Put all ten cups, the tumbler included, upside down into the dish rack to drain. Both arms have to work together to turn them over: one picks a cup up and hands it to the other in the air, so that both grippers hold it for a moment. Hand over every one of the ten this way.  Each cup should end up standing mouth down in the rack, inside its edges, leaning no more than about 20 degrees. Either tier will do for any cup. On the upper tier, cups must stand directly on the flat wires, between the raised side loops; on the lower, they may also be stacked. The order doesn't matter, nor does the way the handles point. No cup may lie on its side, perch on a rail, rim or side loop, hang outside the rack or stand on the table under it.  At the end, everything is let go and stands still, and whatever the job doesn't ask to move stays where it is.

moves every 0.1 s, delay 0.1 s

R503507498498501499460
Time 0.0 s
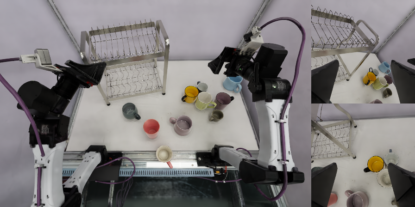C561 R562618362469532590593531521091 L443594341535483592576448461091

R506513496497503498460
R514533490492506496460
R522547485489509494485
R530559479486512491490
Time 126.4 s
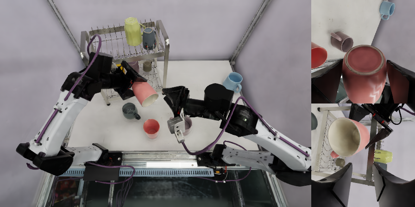C561 R500623323410533527475408530037 L475626343556559558559422522075

R506625478453499442500 L464418519559511523490
R513621472453500441500 L464415520559509525490
R519614468454501442500 L463410521560506528490
R524606466456502442500 L463406523561504529490
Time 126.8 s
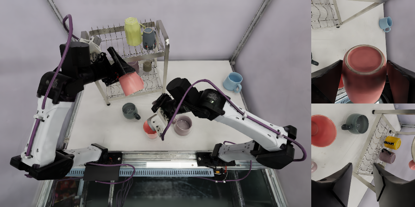C561 R492649321433574504441443557037 L463609349548542577578439484075

R530586467463503450500 L463404525561501531490
R534565469470503458500 L463404528560498532490
R538541472479502469500 L471416535551494528490
R537524476486501477500 L479426541544491524490
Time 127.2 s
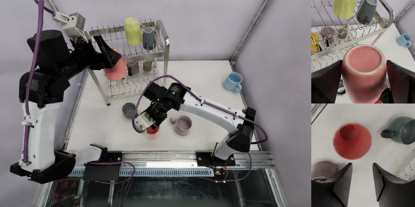C561 R490667318456589486430476568037 L452594355540522589590472466075

R535517479489501481500 L490444550533489515490
R532517481490500482500 L496457556526487509490
R531516482491500483500 L499463559521485503490
R531516483491500483500 L503463559520485500490
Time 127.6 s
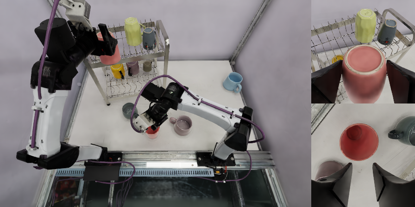C561 R492668317459590482430482569037 L449592375525514596597497475075

R529516484492500484500 L503459556520484498490
R527515486493500485500 L501460554519483498490
R523512488494500487500 L500461547518485497490
R520509490495500490500 L500458541519487496490
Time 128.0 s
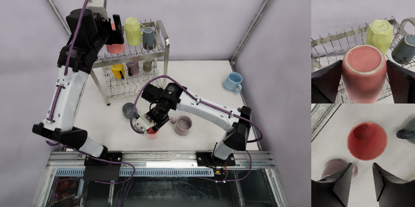C561 R495671315466592479429490569037 L450595395509514599600502490075

R517506492496501492500 L498453525519490496490
R512504495498501494500 L497453514518493496490
R509503497499501496500 L499452503517497496490
R505502499 L501451496517499495490
